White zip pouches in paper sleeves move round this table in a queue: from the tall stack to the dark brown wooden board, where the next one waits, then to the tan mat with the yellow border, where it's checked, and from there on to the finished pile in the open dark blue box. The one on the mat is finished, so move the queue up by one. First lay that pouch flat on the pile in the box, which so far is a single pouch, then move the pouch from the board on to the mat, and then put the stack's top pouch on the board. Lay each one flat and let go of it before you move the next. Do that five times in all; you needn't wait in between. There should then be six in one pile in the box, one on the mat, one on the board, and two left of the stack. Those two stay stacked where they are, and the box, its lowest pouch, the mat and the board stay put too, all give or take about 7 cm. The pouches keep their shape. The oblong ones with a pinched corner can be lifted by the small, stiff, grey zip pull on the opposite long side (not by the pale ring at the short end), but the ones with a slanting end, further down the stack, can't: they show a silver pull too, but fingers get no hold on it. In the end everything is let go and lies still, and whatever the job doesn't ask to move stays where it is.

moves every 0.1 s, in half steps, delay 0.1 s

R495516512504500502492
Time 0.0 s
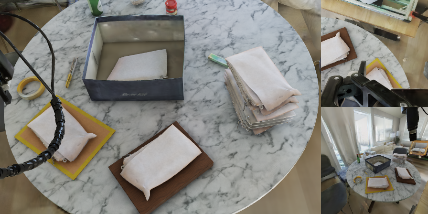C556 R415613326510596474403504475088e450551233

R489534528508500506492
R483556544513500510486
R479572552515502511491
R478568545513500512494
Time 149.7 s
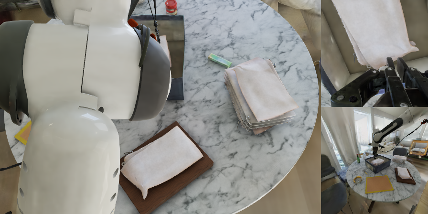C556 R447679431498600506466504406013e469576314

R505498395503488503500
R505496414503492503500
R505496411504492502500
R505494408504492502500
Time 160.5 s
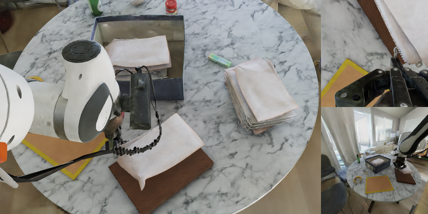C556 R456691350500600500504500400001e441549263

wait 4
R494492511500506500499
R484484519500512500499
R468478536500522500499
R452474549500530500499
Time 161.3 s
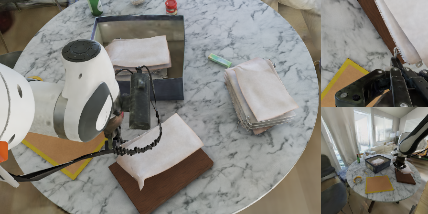C556 R455691351500600500501500400001e441549263

R439474561500538500499
R432476569497542500499
R446482560496538498499
R447484564496540498499
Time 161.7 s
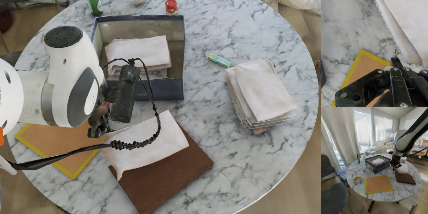C556 R446687359500600501484501401001e441550265

R448486568497542500499
R457488561497538500499
R451488566496540501499
R448488568496542501499
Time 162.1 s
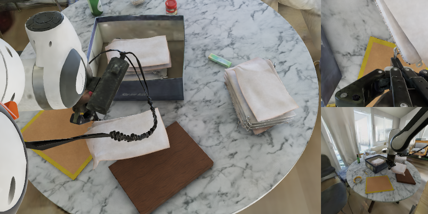C556 R438685367500600501466501406001e445550271

R454490563497538500499
R448488568498540501499
R444488570498542501499
R449488563497536500499
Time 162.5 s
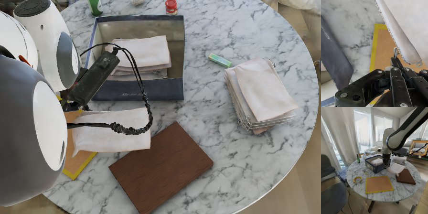C556 R431684375500600501449501414001e450552278

R443488565497538500499
R439488571497542500499
R451490563497538500499
R448492568497540500499
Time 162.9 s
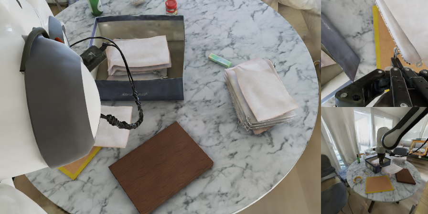C556 R422682383500600501434500425001e455554286

R448496574497544500499
R457498566499538498499
R452508570499540498499
R449518573497542497499
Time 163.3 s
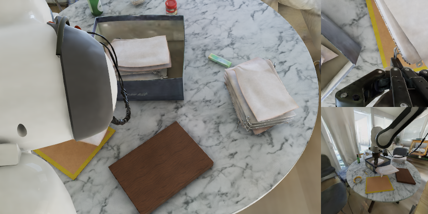C556 R414681391499600500421499439001e457559295

R457520566497538497499
R460542561497534497499
R467560557499532496499
R470576555499530496499
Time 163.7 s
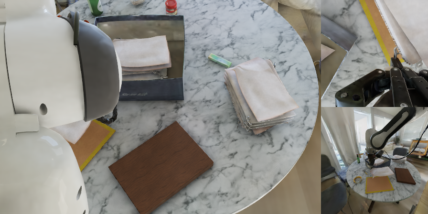C556 R407684399498600500412498453001e456565304

R478590545500524497499
R486594536502516499499
R495584531503510497499
R500574524503506497499
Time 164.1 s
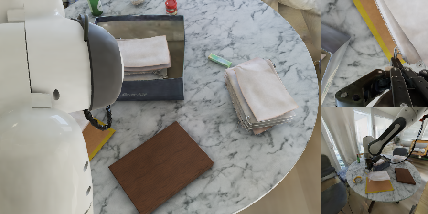C556 R403697402499600498408498461001e455572313

R501560523504506499499
R500548521504506499499
R501536520506504498499
R500530518506504498499
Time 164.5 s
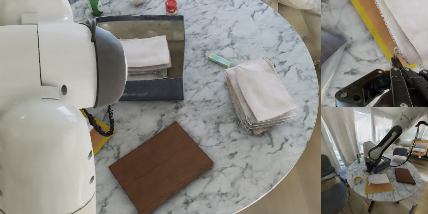C556 R403706403499600497407498462001e455577317

R500526518506504498499
R499524517506504498499
R500520516506504498499
R500520516506504498499
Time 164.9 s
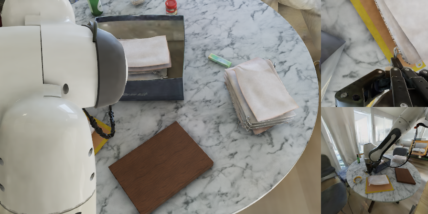C556 R403709403499600497407498462001e455579319

R500520516504504499499
R500520516503504497499
R502518517503504497499
R502514517506504498499
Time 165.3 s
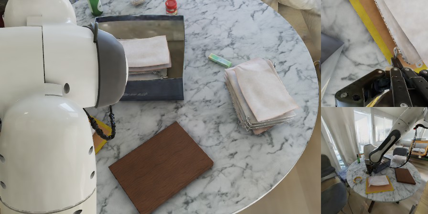C556 R403711403499600497407498463001e455580320

R500510516506504498499
R502508514506504498499
R502506514505504496499
R502506514505504496499
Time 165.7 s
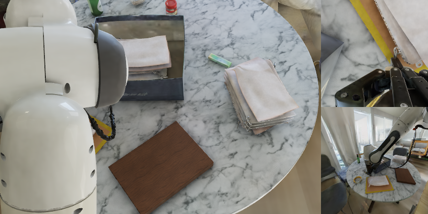C556 R403712403499600498407498463001e455580320

R499506511
R499504508
R500502506
R501500502
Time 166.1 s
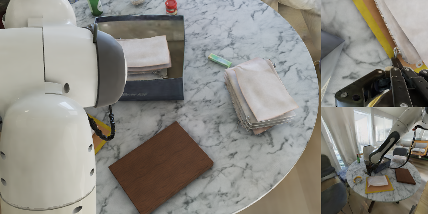C556 R403713405500600499407500464001e454581321

hold
hold
hold
R500500497500498500514
R500500497500498500513
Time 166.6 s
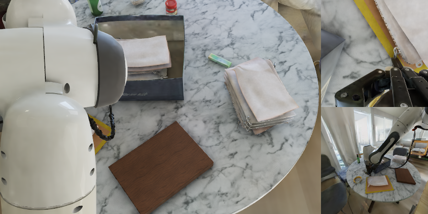C556 R403713405500600500407500464002e454581321

R500500497500498500510
hold
hold
hold
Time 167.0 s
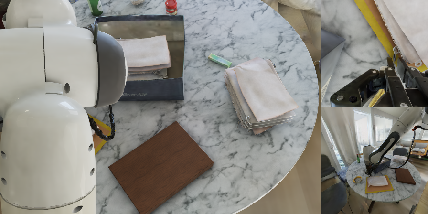C556 R403713405501600500407500464014e454581321

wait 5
R500492500
R498484501
R500464503
R498446504
R500412503
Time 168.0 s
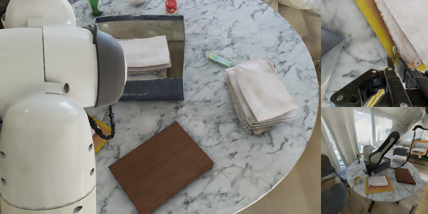C556 R403712406501600500407501463014e454580320

R503386497
R518358493496504501500
R531342490494506500500
R570354490494508500500
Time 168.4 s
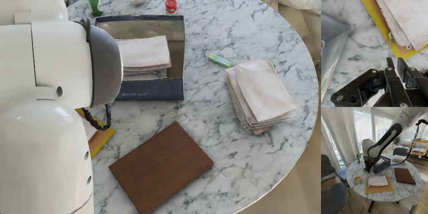C556 R403698408500600502407501463014e454575315

R603372488494512500500
R616414485496512501500
R615448480496512501500
R604470477496512501500
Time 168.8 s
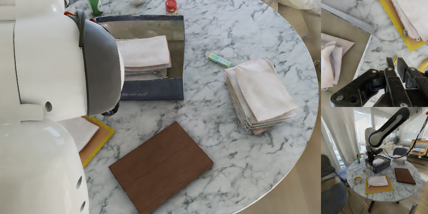C556 R416680410501600503405502468014e457566306

R571482476496510501500
R570484480496510501500
R574486484497510503500
R586486487497510503500
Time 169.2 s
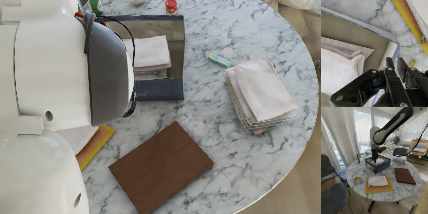C556 R429678409502600503404502473014e460564303

R572486488498508504500
R575486489500510503500
R576488490500510503500
R583488492500512503500
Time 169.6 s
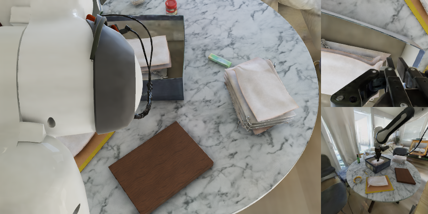C556 R442677410502600502403502477014e462563301

R567488492501508504500
R569488494501510504500
R571488494501510504500
R583488495501510504500
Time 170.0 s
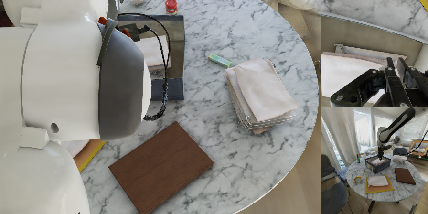C556 R454677410502600502402503481014e465562300

R566488494501508504500
R568488497501510504500
R572488498502510506500
R579486500504510505500
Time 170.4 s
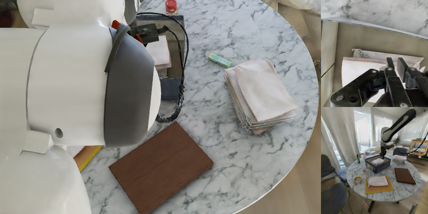C556 R466677410503600503401503486014e467562299

R565486502502508506500
R568486502501510504500
R571486505502510506500
R579486509502510506500
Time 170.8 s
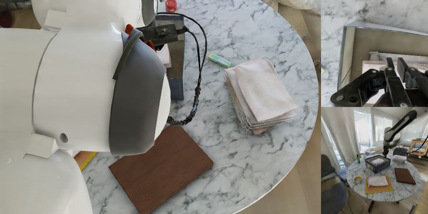C556 R478676410503600504401504490014e470562298

R563488509502508506500
R567492511502510506500
R570494514501510507500
R580496516501510507500
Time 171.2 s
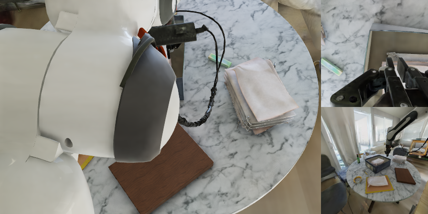C556 R490675410505600505400505495014e472562297

R564498516501508507500
R568500515501508510500
R571500515501510510500
R581498515501510510500
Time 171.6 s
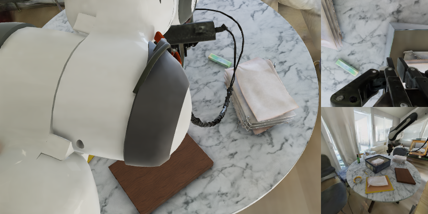C556 R502674411505600506400505499014e475564298

R564498513499508508500
R566498512499510508500
R569500512499510508500
R580498513498510510500
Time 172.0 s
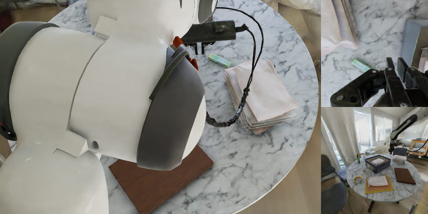C556 R514674412505600508400505504014e479566299

R564500510498508510500
R569500512498508510500
R571500512498510510500
R581500515499510508500
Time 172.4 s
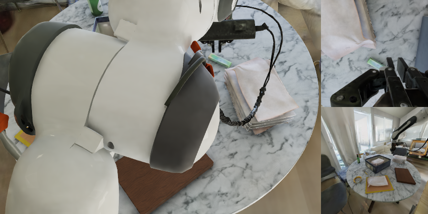C556 R526673412506599508400505508014e483569300

R564500513501508510500
R567502514501508510500
R571502512499510511500
R583502513499510511500
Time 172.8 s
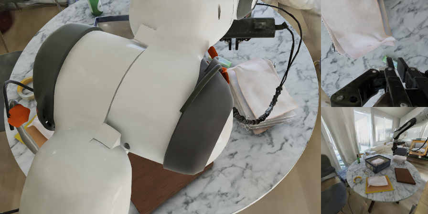C556 R538673413506599509401505513014e487572302

R567502514499508511500
R571506515501508510500
R574508515501510510500
R578508514501510510500
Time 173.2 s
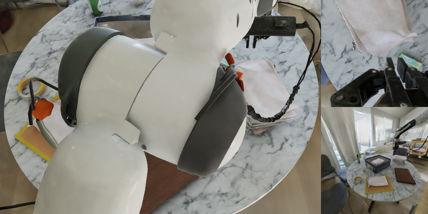C556 R550672413506599509402505517014e491577304

R567508514501508510500
R557516514501506510500
R547522515501506510500
R540524513501506510500
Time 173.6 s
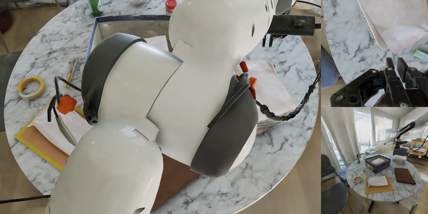C556 R560673414507599510402505521014e495583307

R533522511501504510500
R528520508501504510500
R522516507501502510500
R518514506501502510500
